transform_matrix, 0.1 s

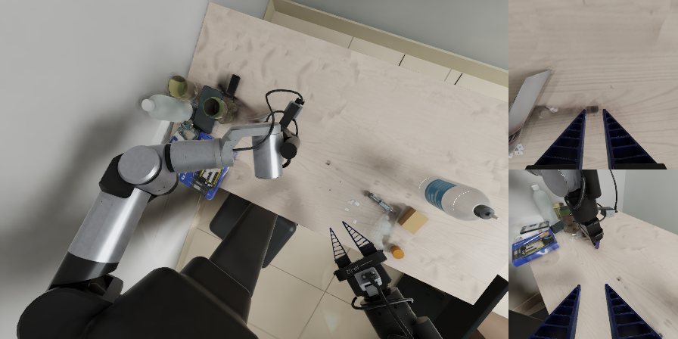R 334 -158 220, 33 84 -44, 90 -41 -11, 34. L 445 104 20, 18 1 -98, 7 -100 0, 24. Camera 483 57 789, -26 8 -96, 54 -81 -21
right matrix: 0.274 0.905 0.326 0.334 0.363 -0.411 0.836 -0.158 0.890 -0.110 -0.442 0.220; gripper: 0.034
left matrix: 0.981 0.070 0.178 0.445 0.070 -0.998 0.009 0.104 0.178 0.004 -0.984 0.020; gripper: 0.024

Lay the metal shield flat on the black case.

right matrix: 0.274 0.905 0.326 0.335 0.363 -0.412 0.836 -0.158 0.891 -0.111 -0.441 0.220
left matrix: 0.982 0.071 0.177 0.444 0.070 -0.997 0.011 0.104 0.177 0.001 -0.984 0.012; gripper: 0.025
